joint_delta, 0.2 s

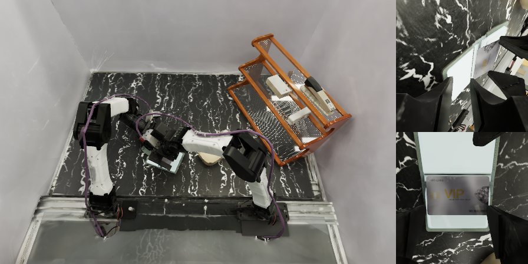R joints 60 115 82 -31 -3 -8, 218 87 38, 17 42 -89, 94 -35 2, 85. L joints -5 125 80 -64 48 24, 281 162 23, -28 -72 -64, -21 -60 77, 22. Camera -179 -40 931, 51 0 -86, 1 -100 1

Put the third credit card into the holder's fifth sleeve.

R501524541458501495496 L500500500500500500499
